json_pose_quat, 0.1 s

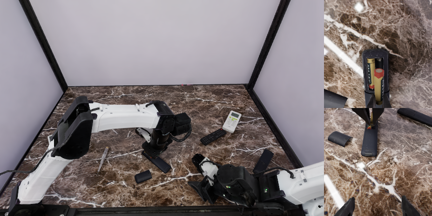R 128 -124 56, 52 63 -57, 77 -64 0, 57. L 234 30 39, 15 19 -97, 75 -66 -2, 10. Camera -174 -20 663, 73 3 -68, 4 -100 -1
{"right": {"position": [0.128, -0.124, 0.056], "rotation": [0.196, -0.802, -0.378, -0.419], "gripper": 0.057}, "left": {"position": [0.234, 0.030, 0.039], "rotation": [0.056, -0.906, -0.406, -0.105], "gripper": 0.010}}

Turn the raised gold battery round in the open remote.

{"right": {"position": [0.127, -0.124, 0.056], "gripper": 0.058}, "left": {"position": [0.236, 0.030, 0.040], "rotation": [0.052, -0.905, -0.407, -0.109], "gripper": 0.007}}
